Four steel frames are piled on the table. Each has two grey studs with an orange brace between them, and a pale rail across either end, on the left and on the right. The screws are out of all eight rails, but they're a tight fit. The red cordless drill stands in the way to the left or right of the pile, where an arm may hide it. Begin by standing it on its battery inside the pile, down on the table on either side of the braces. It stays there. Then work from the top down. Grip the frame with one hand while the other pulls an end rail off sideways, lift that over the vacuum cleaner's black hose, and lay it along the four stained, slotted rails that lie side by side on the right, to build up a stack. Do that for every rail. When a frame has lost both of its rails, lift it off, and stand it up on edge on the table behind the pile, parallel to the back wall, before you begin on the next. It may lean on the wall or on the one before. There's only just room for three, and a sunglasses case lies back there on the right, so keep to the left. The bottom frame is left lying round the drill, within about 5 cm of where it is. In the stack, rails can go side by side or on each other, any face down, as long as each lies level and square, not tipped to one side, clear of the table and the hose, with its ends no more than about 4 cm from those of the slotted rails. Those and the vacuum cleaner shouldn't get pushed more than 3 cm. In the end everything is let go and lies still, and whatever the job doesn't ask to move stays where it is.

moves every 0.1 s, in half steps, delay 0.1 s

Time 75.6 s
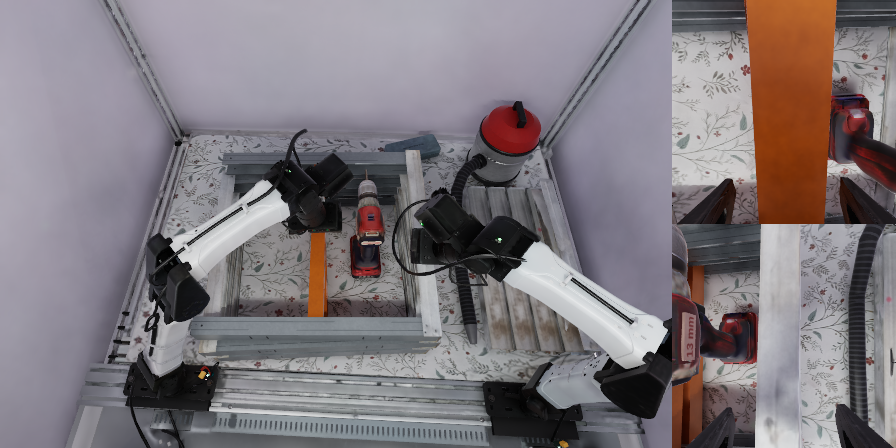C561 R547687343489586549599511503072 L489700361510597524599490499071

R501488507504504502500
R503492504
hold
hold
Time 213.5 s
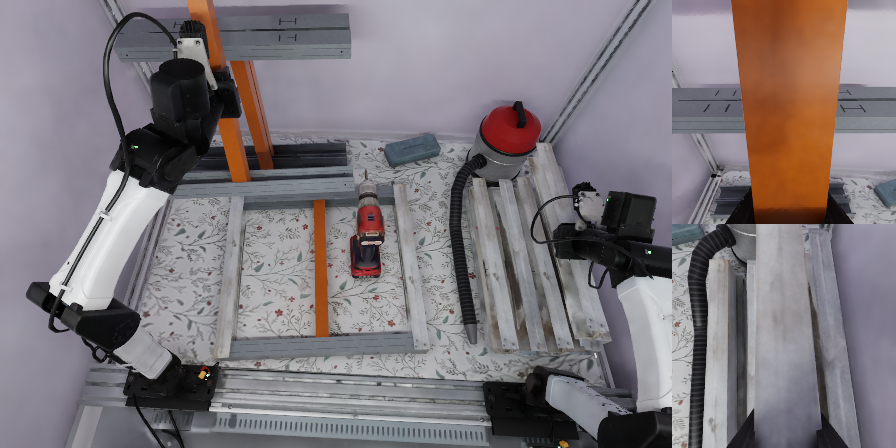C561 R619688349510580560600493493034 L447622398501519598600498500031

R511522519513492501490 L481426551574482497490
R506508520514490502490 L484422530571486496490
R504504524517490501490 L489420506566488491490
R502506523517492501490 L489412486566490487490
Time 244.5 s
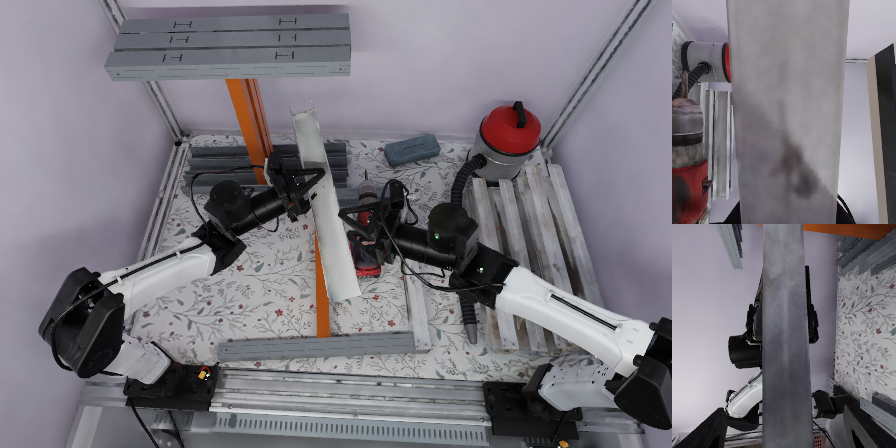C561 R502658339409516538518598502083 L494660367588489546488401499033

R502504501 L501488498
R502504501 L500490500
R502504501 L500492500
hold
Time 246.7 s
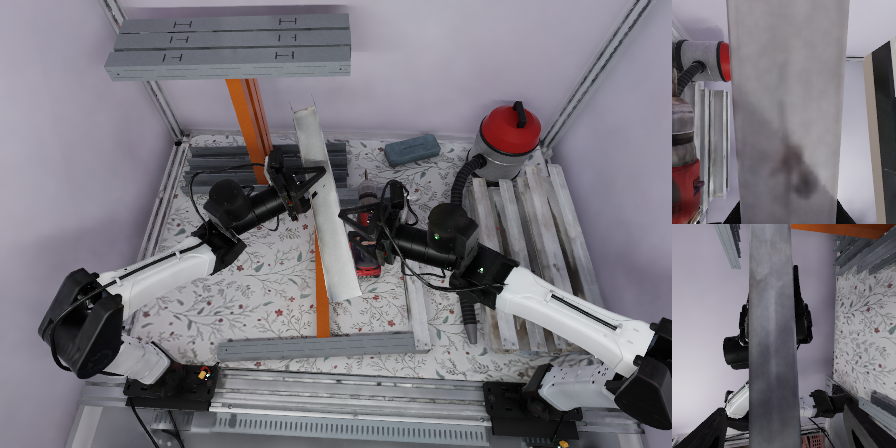C561 R502659339409516538518598502083 L495658366589488545488401498033

L554504432499520502490
L554506432499520502490
L544506443499516502490
L534506456500514500490
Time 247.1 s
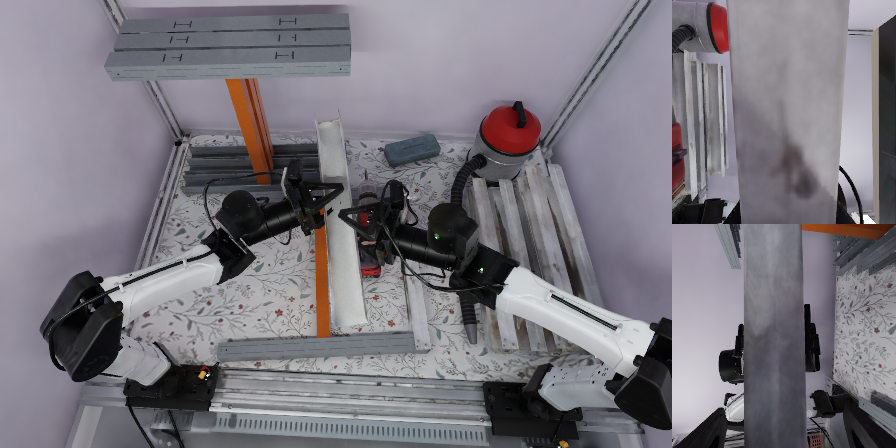C561 R502659339409516538518598502083 L504658355593488534488401500033

R500500500502500501488 L520506476500508500490
R500500500502500501488 L508504493
R500500500502500501492 L502504501
R497494501 L501504503
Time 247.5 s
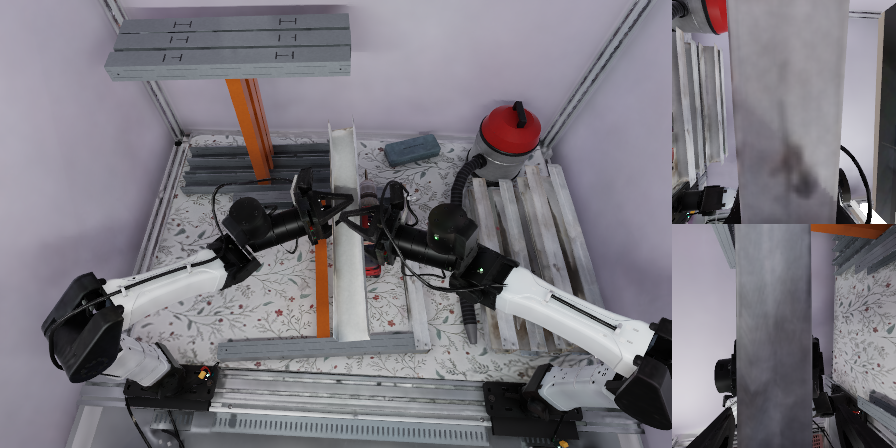C561 R503660339409517538519598501072 L507658350595488530488401500033

R497494501 L501504503
R497494501 L502504501
R499494502502500501460 L502504501
R499494502502500501460 L502504501
R499496502502500501460 L502504501
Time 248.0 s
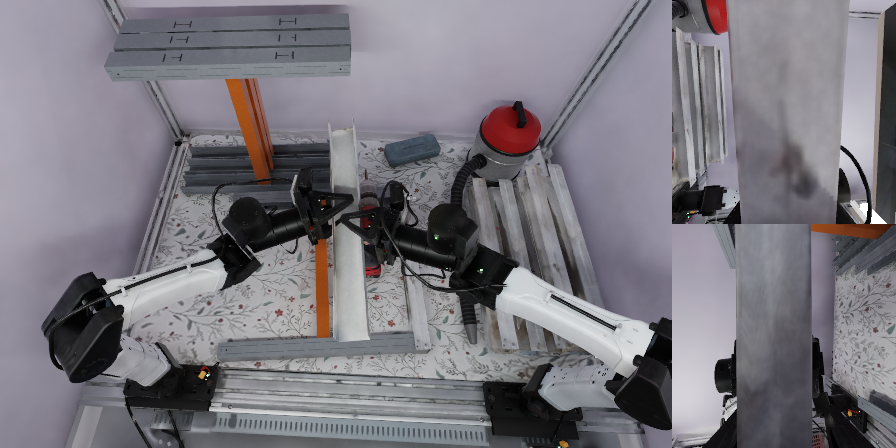C561 R502659339409516538518598502046 L507659350595489530488401500033

R499502502499500497475
R500502500499500497476
R500502500499500497476
L499500502501500498539
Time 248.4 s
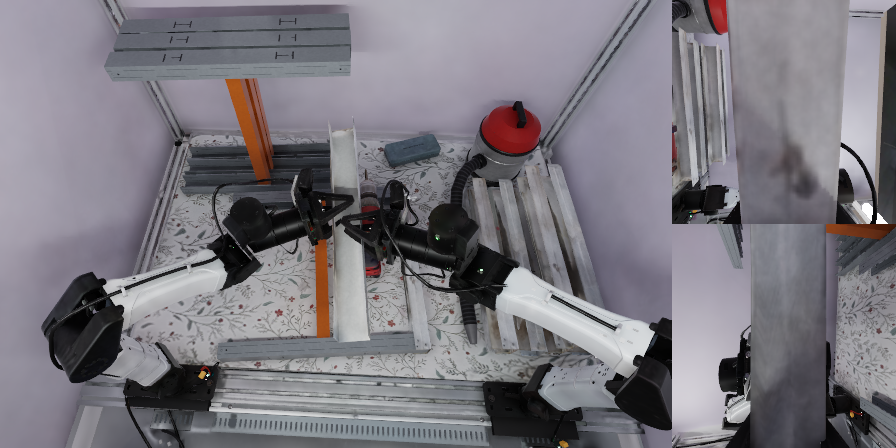C561 R502659339409515538517598502035 L507659350595489530489401500033

L499500502501500498539
L499500502500500500533
R497488501 L503518504495500506500
R497488501 L503518504495500506500
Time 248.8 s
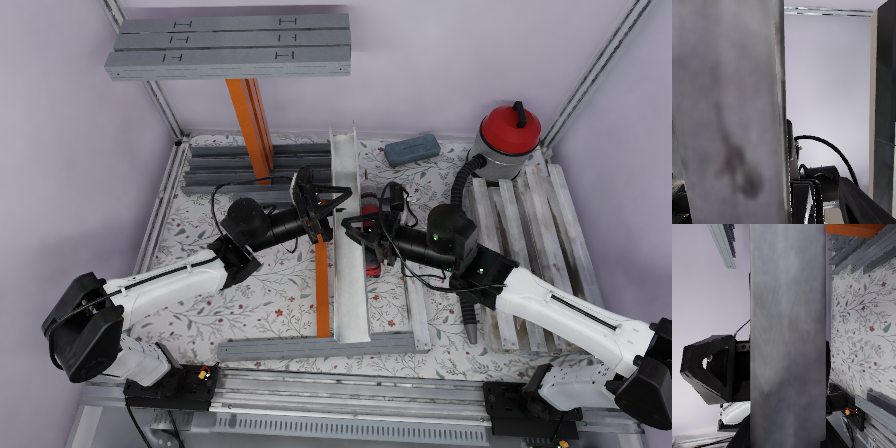C561 R503661339409518538520598500034 L507656350594485529485401498069

R497486501 L502518505495500506500
R497488501 L502518505495500506500
R514488502 L485520499495500506500
R531488504 L468522494495498506500
R561490507504500495490 L442530486496498509506
R587492508503500488490 L421536476496496514506
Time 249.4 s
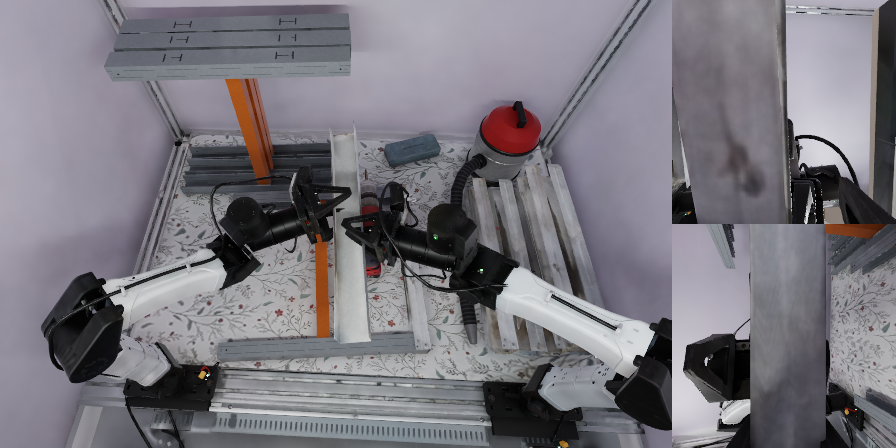C561 R504661339409519538521598500034 L506657350595486529486401499070

R599494505504500486490 L415538469497498516500
R601502497503498475490 L437552475499496530500
R596516492501496465490 L458572482500494547500
R567526489497494468490 L480580491497496545500
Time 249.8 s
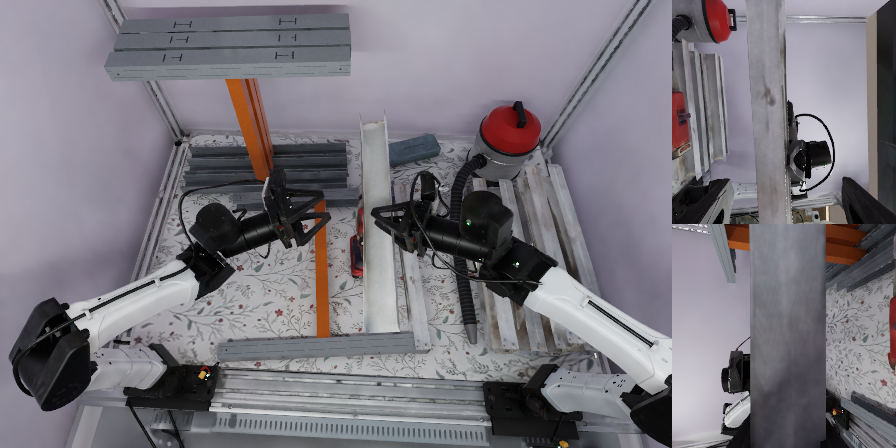C561 R518658342413525542528596501034 L494656347594489532489401496073

R566516491498494466490 L488590497495494548500
R573508490500494462490 L489582499498494547500
R589502493503494457490 L488572501501492549500
R599500496503496455490 L487562500504490548500
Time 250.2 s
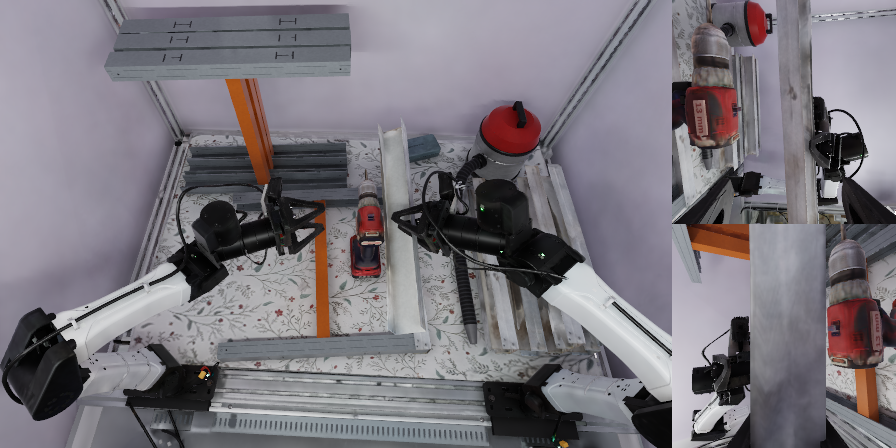C561 R529661343419542541546589499034 L493666346594508534509400498073

R600510490501496452490 L487560499506490549500
R599522487497496450490 L487566494505490551500
R599530487495496449490 L488570492505492551496
R602538495495498449490 L487574494505490551500
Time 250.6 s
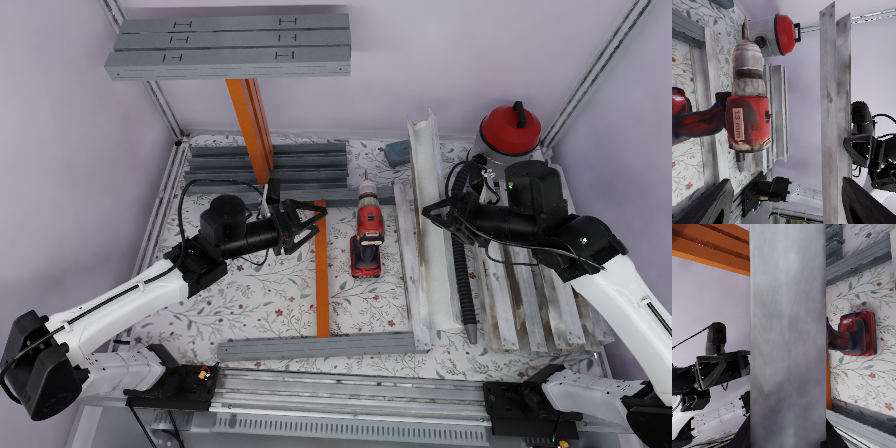C561 R543659344430557544563577501034 L492671348589524538528404496073

R602546499493500448490 L486578496504490553500
R601550501492500447490 L487584499503490555500
R601550501493500450490 L488586501502490552500
R603546502493500450490 L488588501500490551500
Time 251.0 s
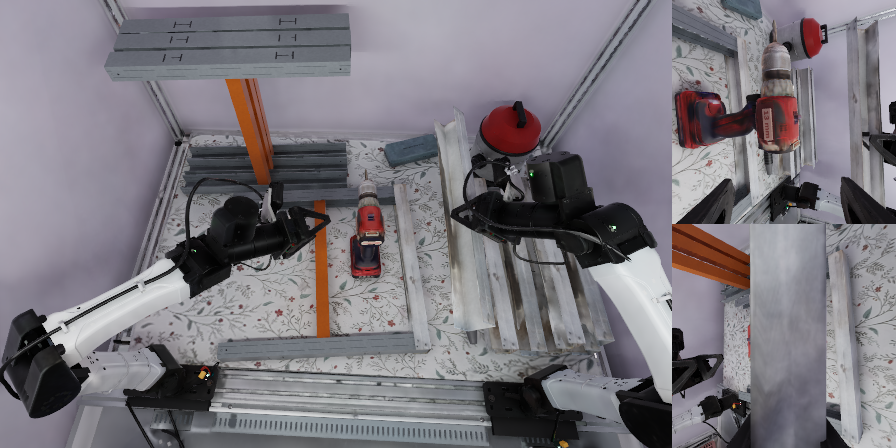C561 R557662345445571544579561500034 L491677347582539543545411495072

R590542501494500457490 L487578499501492545500
R590540501493498459490 L487570499502494543500
R591542503495498460490 L485566499503494541500
R593542504495500460490 L487564499502494538500
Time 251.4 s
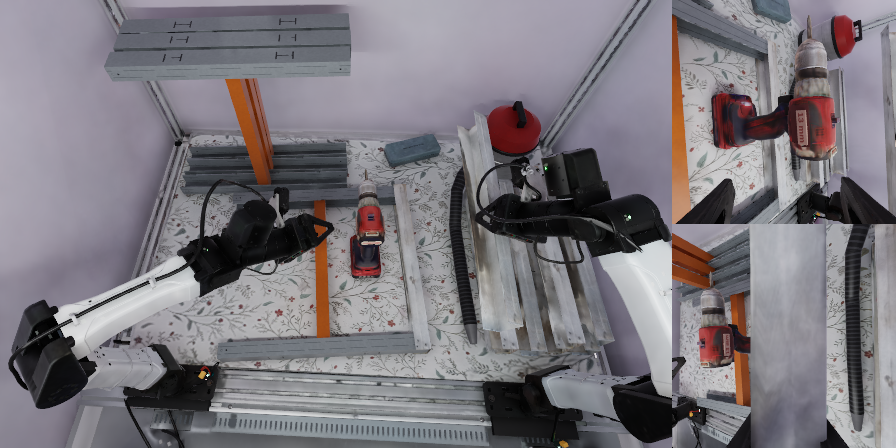C561 R571666345461581544590544499034 L491685348572551546560420496072

R595544505495500460490 L488568497501494540500
R596548503494500462490 L488570497501494540500
R596552503493500463490 L488568497503494541500
R597564501490502464490 L486570498503494541500
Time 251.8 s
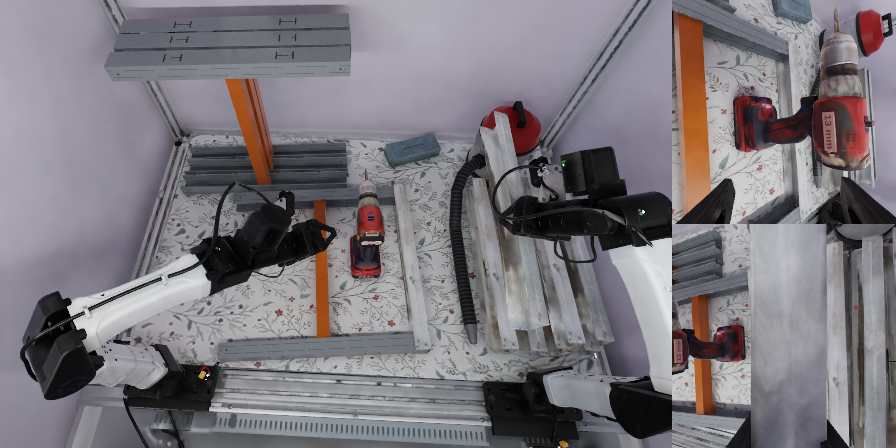C561 R584669347476586546596528499034 L492691348564560548570428497072

R594574498490502464490 L486570498503494541500
R583570497492500470490 L486566498504494539500
R575570500496500471490 L486572498504492544500
R569568504501500474490 L484578497504492548500
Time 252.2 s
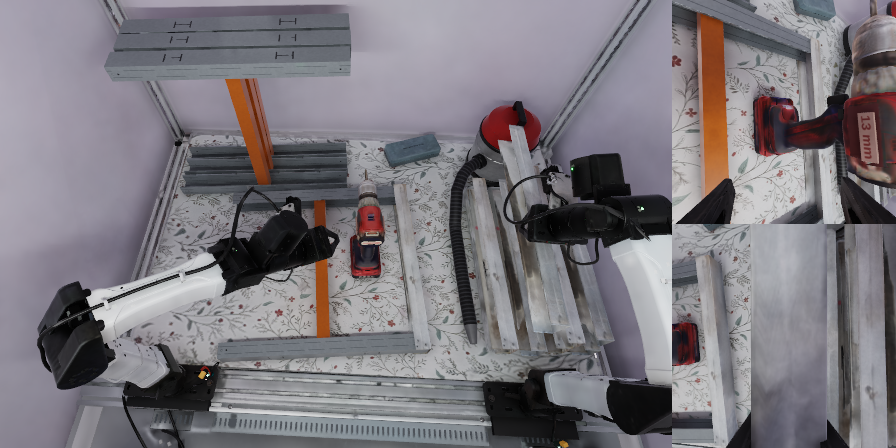C561 R597679347490591541599512497034 L492698349554567551579438498072

R559578506503500479490 L485584499504492553500
R552586507504502482490 L480590500504490553500
R538590509504502486490 L478588499506490554500
R526586510504502491490 L475582497505490551500
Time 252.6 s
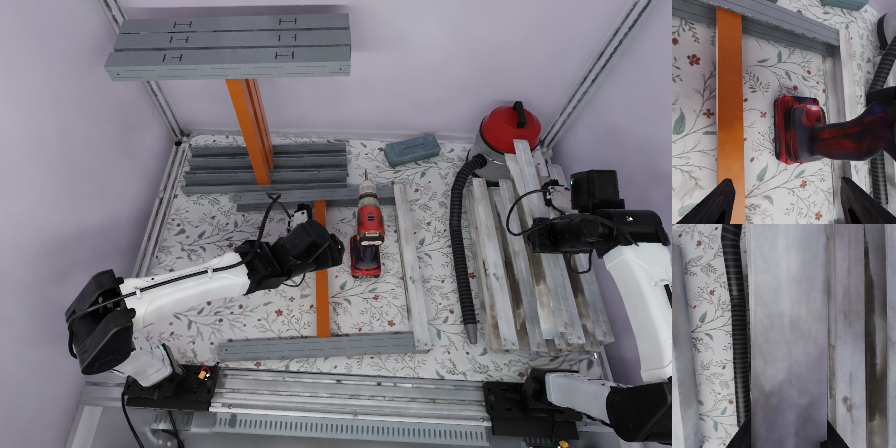C561 R604691347499592540600503497034 L494708349540575553588453500072

R519562511505502494490 L475562497505492542500
R515552509506504496490 L472548498504494535500
R514546509508504497490 L471540495503494530500
R512550503505504498490 L473538496503494530500
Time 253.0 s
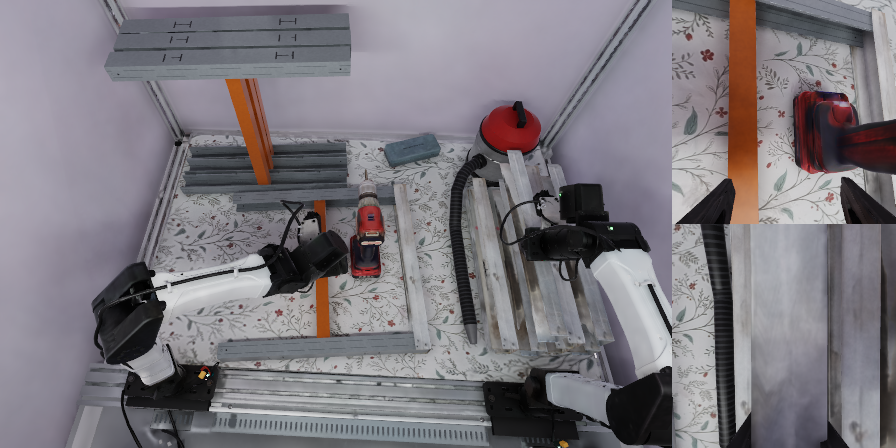C561 R606700348500591541600500499034 L495715349528578555594465501072

R512546499 L477538493502496529500
R512534499 L476536491501496527500
R512528499 L474532490500496524500
R512530497 L473530492501496522500
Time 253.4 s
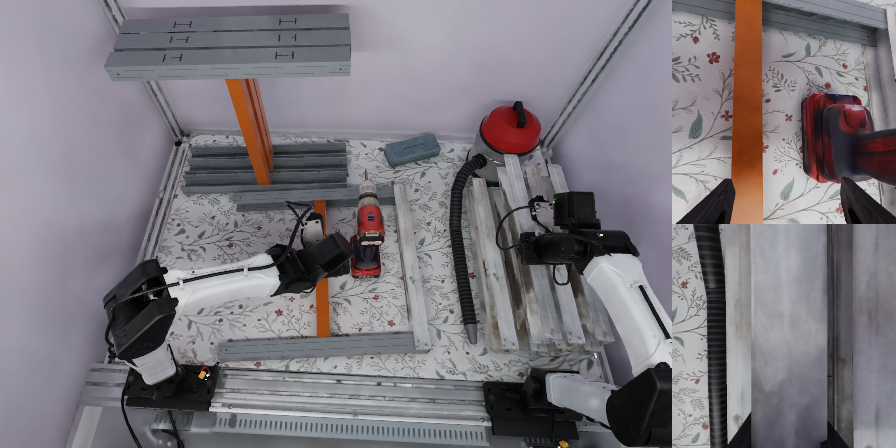C561 R606706349500591542600500499034 L495718350523579556596471502072

R512532493 L475528493501496522500
R512534493 L476530491501496522500
R511532492498506499490 L476530489501496522500
R511530492 L475528488501496522500
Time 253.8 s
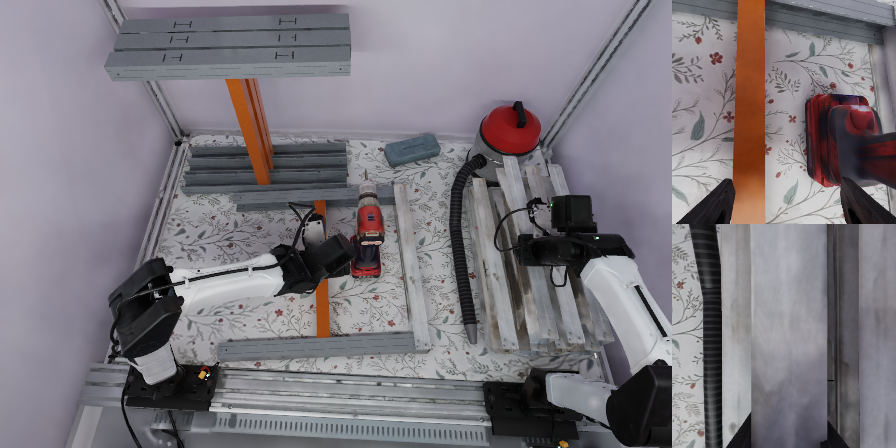C561 R606708349501590543600500499034 L495720351521580557596473502072

R511524492498506499490 L474526490500496520500
R511522490497506501490 L471522491500496518500
R511518490497506501490 L472520489500498518500
R510520489496506500490 L474520490499498517500
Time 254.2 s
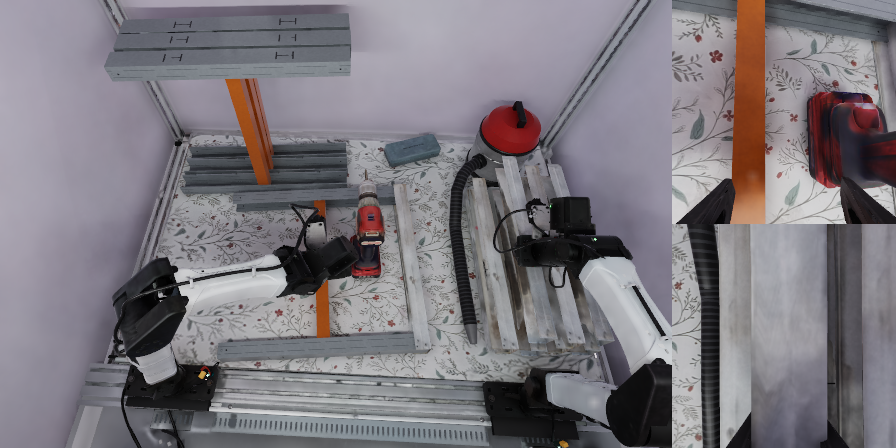C561 R606709350501590543600500499034 L495721350519580557597475502072

R510520489496506500490 L474520490499498517500
R508520488496504500490 L476518491499498515500
R508518488496504500490 L482516491499498513500
R506510492 L487510494498498508500
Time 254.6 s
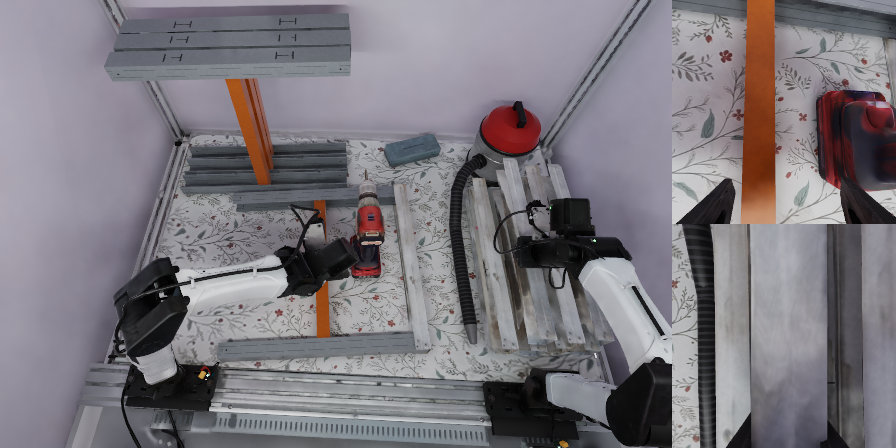C561 R607711349501591542600500498034 L493722350515580557598480503072

R504502497 L490508498
L496504500
hold
hold
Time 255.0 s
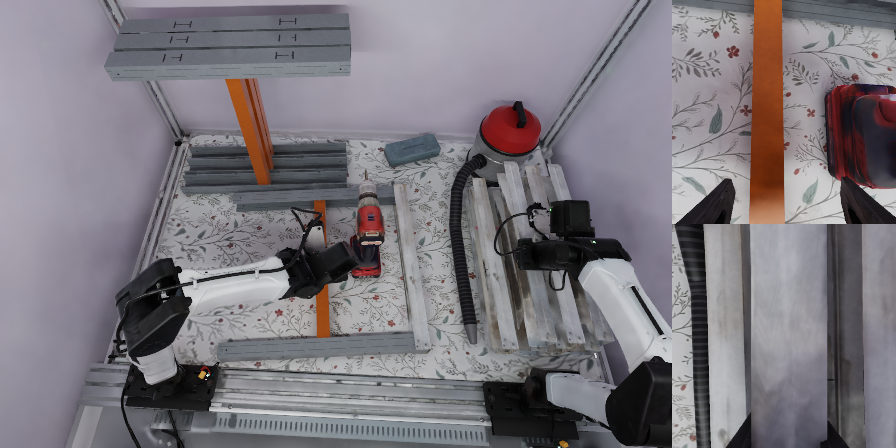C561 R607712348501591542600500498034 L492723349512581557598483503072

hold
R500508500501500498490 L498514499499500502500
R500518500 L496526498497500505500
R500526500503500495490 L493544497495500511500
R499530502501498494490 L489556495494500513500
R497518505503498495490 L487560494493500514500
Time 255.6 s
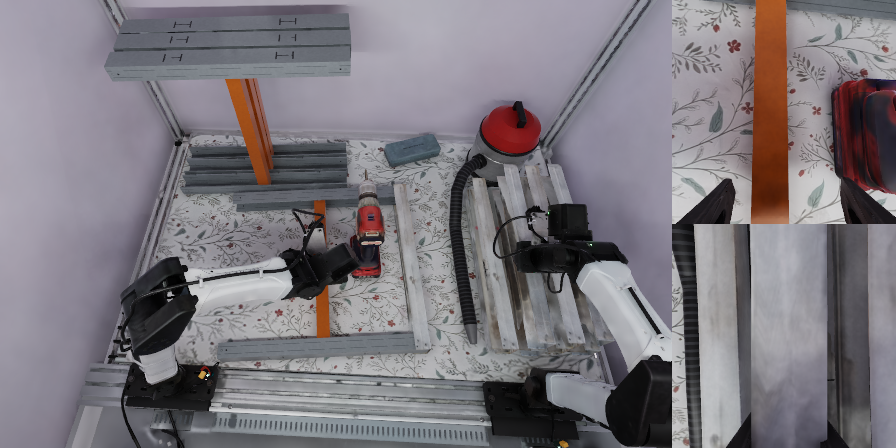C561 R608715347503591541600498497034 L491727349509583556599486504072

R498506508 L487560494493500514500
R497506505502498496514 L487554494494500513500
R496506505501498498510 L488550492494500513500
R496506503499498497509 L492532494497500507500
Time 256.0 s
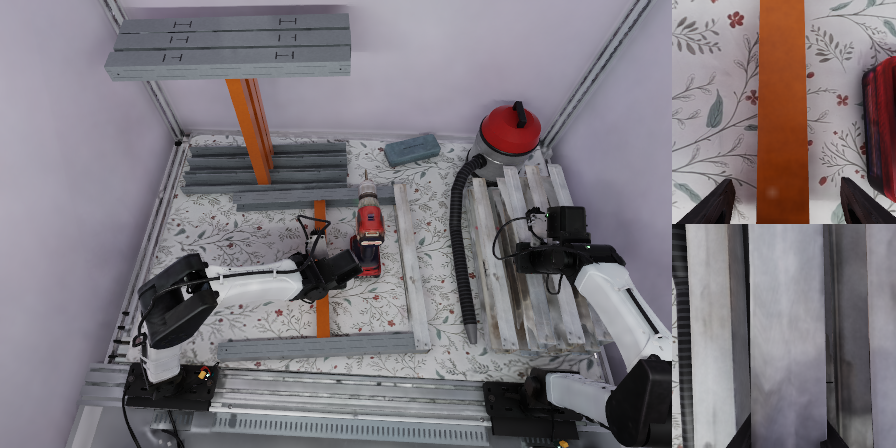C561 R608715348504590543600497496040 L490736348503585552600494504072

R494510495 L495516496
R492496489494496499500 L498506499
R492478489493496501500
R494448489493498501513
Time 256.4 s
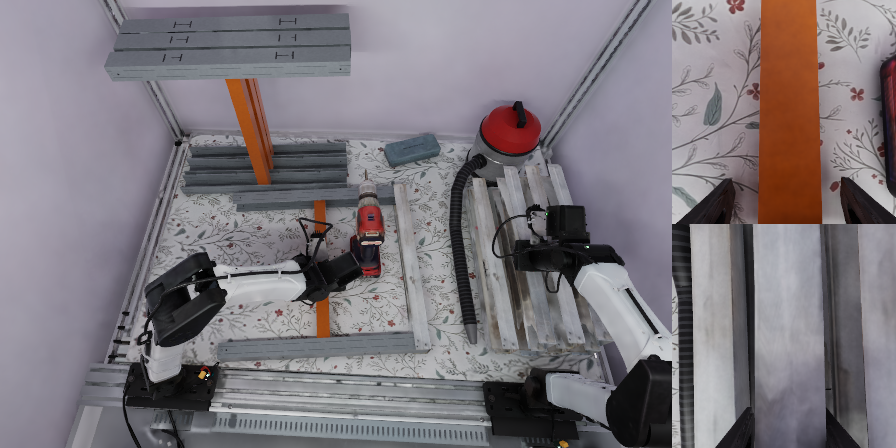C561 R608715349505589545600496496044 L489738348501586551600497505072

R495418491496498500513
R496402494497498501509
R482404487497498501508
R467414480494498504508
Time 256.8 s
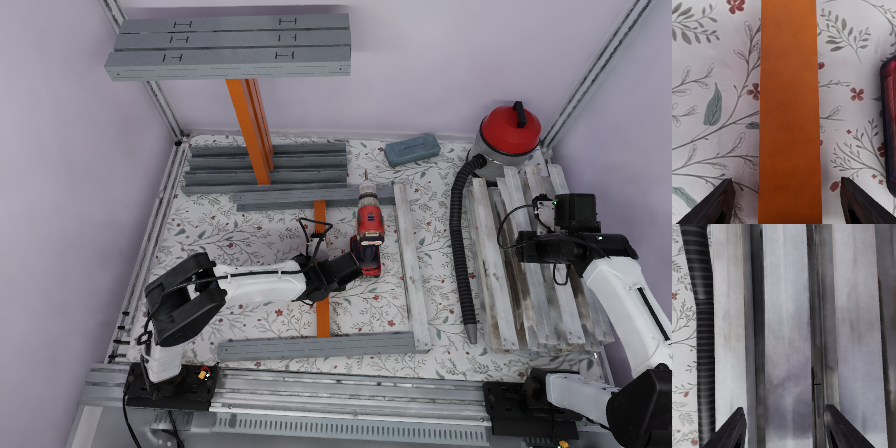C561 R608704351505589546600496497058 L489738348501586551600496505071

R462428478492498503505
R444450478495500506500
R430474480498502508500
R417490483500502509500
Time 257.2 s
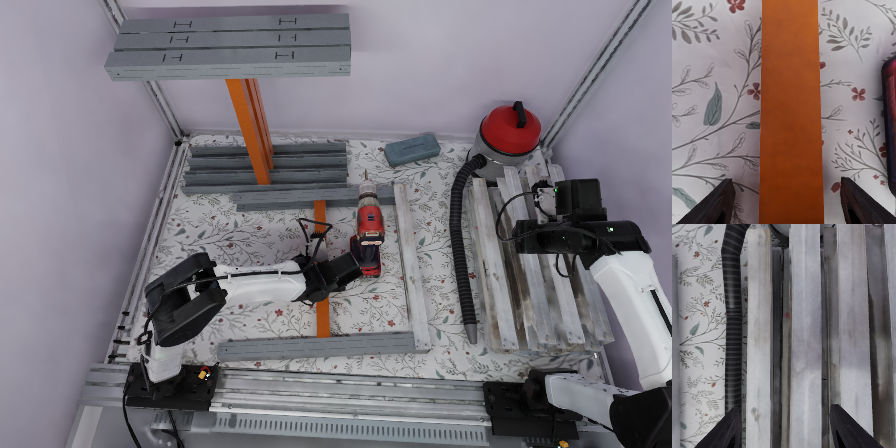C561 R601693350502588548600497501064 L489739348501586551600496505071

R415500489505504509500
R421510494506506510500
R423518499509508509500
R426532503509510509505
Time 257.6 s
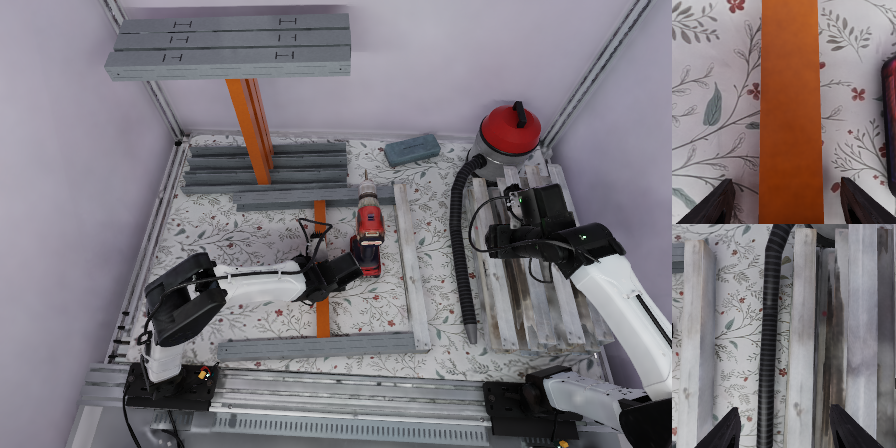C561 R586693349497587550600500505064 L489739348501586552600496505071

R425536509511510510505
R428540512511510510500
R429546515512508508500
R430554518510508507500
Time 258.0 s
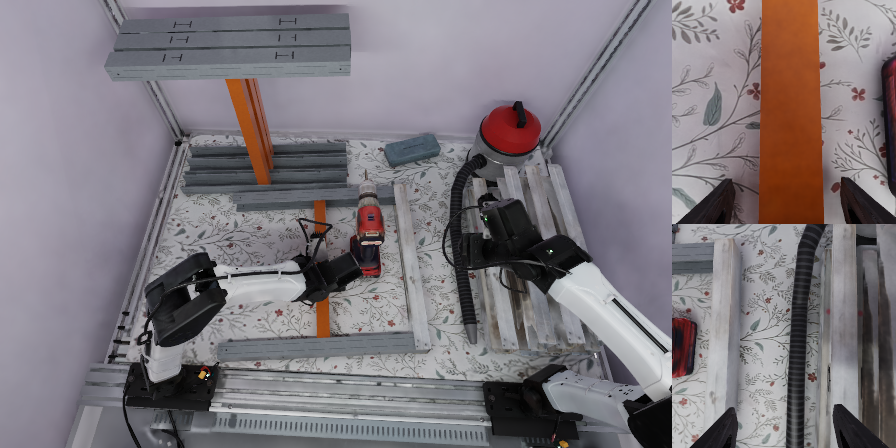C561 R573698348493584554600504506068 L489739348501586551600496505071

R430558518510508507500
R430558518512508508500
R429556520512508508500
R430556518514508509500
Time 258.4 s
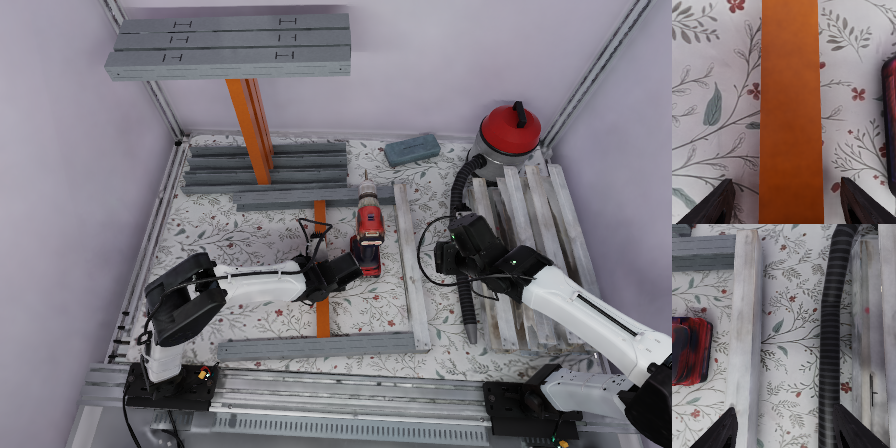C561 R562707348491582557600506508068 L489739348501586551600496505071

R433552519512508508500
R443546517512508508500
R452538517510508507500
R462530515508506506500
